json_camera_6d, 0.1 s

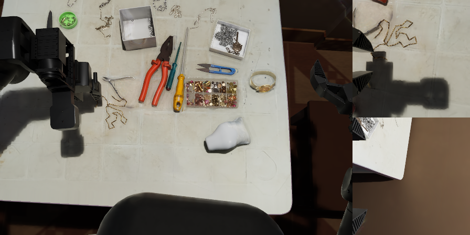R 356 -146 754, -22 -86 46, 97 -23 3, 94. L -222 -58 839, 3 23 97, -100 8 1, 30. Camera 863, 0 -22 -97
{"right": {"position": [0.356, -0.146, 0.754], "rotation": [-0.081, -0.454, -0.887, 0.973, -0.229, 0.029], "gripper": 0.094}, "left": {"position": [-0.222, -0.058, 0.839], "rotation": [0.080, 0.969, -0.232, -0.996, 0.084, 0.007], "gripper": 0.030}}

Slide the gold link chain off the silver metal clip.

{"right": {"position": [0.356, -0.146, 0.754], "rotation": [-0.081, -0.454, -0.887, 0.973, -0.229, 0.029], "gripper": 0.094}, "left": {"position": [-0.221, -0.056, 0.845], "rotation": [0.047, 0.973, -0.225, -0.999, 0.047, -0.006], "gripper": 0.029}}
